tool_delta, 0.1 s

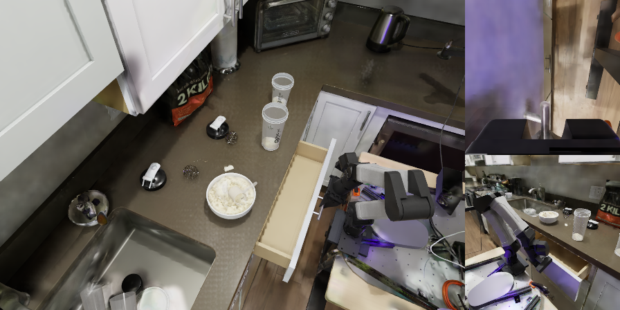R 356 1048 567, -32 94 14, 85 35 -39, 10. Camera 928, 0 79 62, 100 0 0

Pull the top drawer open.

R499513501493502501490
